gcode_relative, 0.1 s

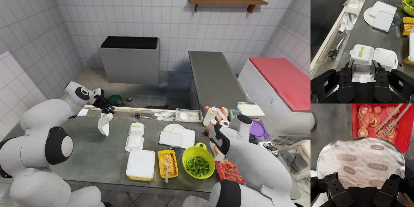R 370 -474 210, -1 0 -100, -100 -9 1, 71. L 591 295 299, 14 -61 -78, -96 -26 3, 33. Camera -60 -70 1072, 69 5 -72, 7 -100 0

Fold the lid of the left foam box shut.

T1 G91 G1 X-0.5 Y14.4 Z0.0 A-0.1 B0.0 C-0.4 S71.6
T2 G91 G1 X-12.2 Y3.1 Z3.6 A-2.2 B-0.5 C-2.0 S33.2
